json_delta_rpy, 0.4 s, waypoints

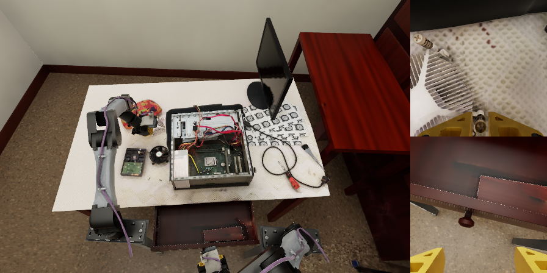R -76 -33 52, 61 19 -77, 34 -94 4, 49. L 488 299 42, -2 -54 -84, -100 0 2, 7. Camera -110 -12 1003, 52 3 -85, 5 -100 0

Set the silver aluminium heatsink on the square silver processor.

{"right": {"position": {"x": 45.9, "y": -13.4, "z": 25.2}, "rotation": {"roll": -0.2, "pitch": 5.6, "yaw": 0.2}}, "left": {"position": {"x": -31.5, "y": 18.6, "z": 67.6}, "rotation": {"roll": 1.4, "pitch": -5.7, "yaw": 0.8}, "grip": 0.00}}
